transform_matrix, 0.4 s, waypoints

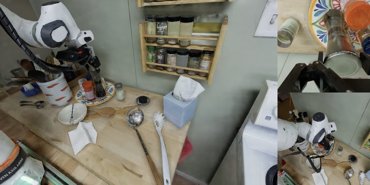R 507 54 192, 31 2 -95, -5 100 0, 66. Camera 32 -528 525, 68 43 -59, 48 -87 -8
matrix: -0.951 -0.048 0.306 0.507 -0.045 0.999 0.016 0.054 -0.307 0.002 -0.952 0.192; gripper: 0.066

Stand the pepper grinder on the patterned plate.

matrix: -0.945 -0.030 0.326 0.508 -0.029 1.000 0.008 0.053 -0.327 -0.002 -0.945 0.185; gripper: 0.026
